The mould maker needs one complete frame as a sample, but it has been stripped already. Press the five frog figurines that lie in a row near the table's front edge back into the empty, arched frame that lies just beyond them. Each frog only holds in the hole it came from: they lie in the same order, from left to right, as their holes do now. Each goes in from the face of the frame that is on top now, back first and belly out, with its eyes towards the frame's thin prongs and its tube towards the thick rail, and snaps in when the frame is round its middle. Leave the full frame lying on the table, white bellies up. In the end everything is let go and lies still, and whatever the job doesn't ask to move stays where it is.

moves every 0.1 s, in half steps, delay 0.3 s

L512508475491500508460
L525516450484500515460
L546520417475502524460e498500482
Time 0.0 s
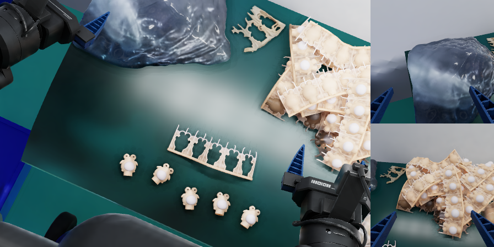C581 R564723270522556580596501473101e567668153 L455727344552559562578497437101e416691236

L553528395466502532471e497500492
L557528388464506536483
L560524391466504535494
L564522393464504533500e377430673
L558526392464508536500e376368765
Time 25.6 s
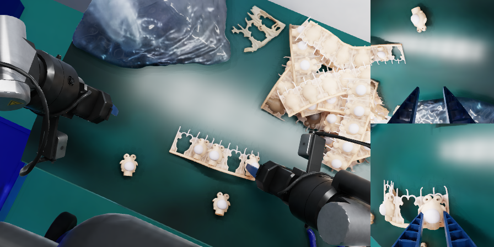C581 R534761266451579537579558480025e576673185 L465740293538592493416537539032e386636285

R504498502
R504498502
R504500502
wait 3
R500508500
R496514501502502499490
R489514502
R486514497
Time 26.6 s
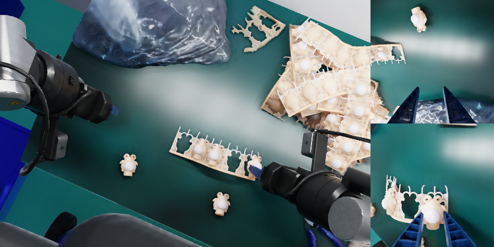C581 R535761266450579536580558484025e577672186 L465740293538592493416537539032e386636285

R489514498
R492512498
R493510500
R493510500
R496506501
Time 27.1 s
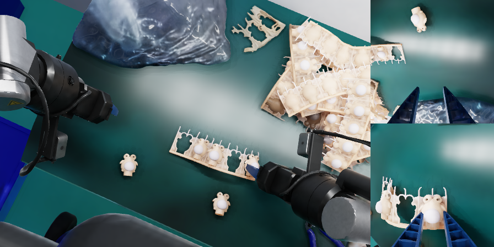C581 R534763267450579537580558484025e575673186 L465740293538592493416537539032e386636285

hold
R498496501
R500490500
R500490500
hold
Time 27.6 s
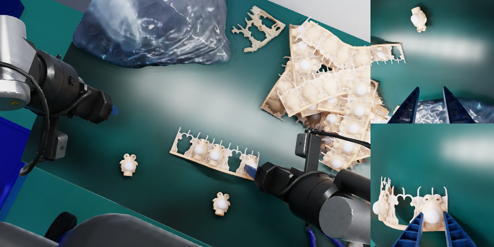C581 R533765267450579537580558484025e574674187 L465740293538592493416537539032e386636285

hold
hold
R499500498500500500514
R499500498500500500508
R499500498500500500505
hold
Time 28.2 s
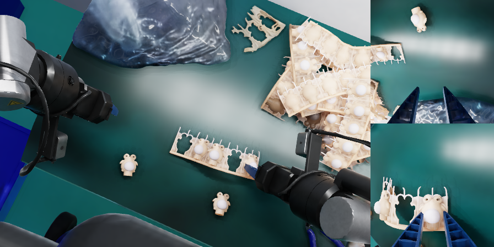C581 R533763267450579537580558484026e575673186 L465740293538592493416537539032e386636285

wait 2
R512482492
R522464483
R497460463483496489500
R483472463478496486500
R460460457471486478500
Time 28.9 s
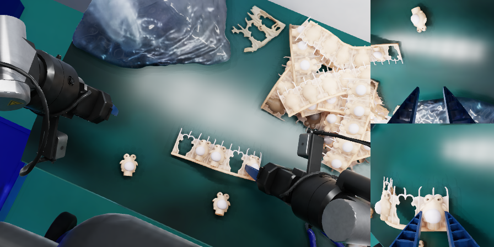C581 R535761266450579537580558484029e576672186 L465740293538592493416537539032e386636285

R441474440452484464500
R414478449449478462500
R425496470465482475500
R452510489481488486500
R483512492488496493500
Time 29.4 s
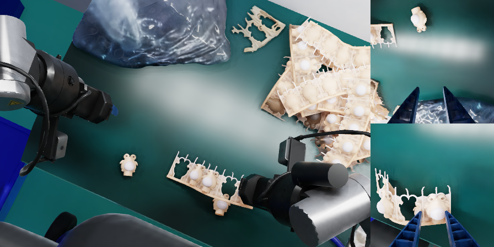C581 R527755251469595505591531473031e579669193 L465740293538592493416537539032e386636285

R491502501
R501500502
hold
hold
R497518499499500498508
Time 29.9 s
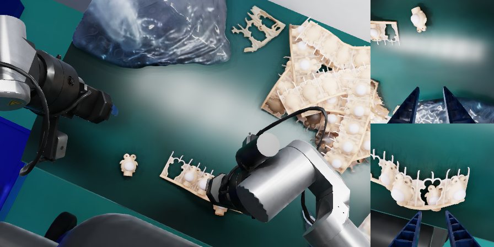C581 R519755248478597489595519476032e571674206 L465740293538592493416537539032e386636285

R499534498499500498508
R496538498
R494536494
R500500500
hold
R499506498
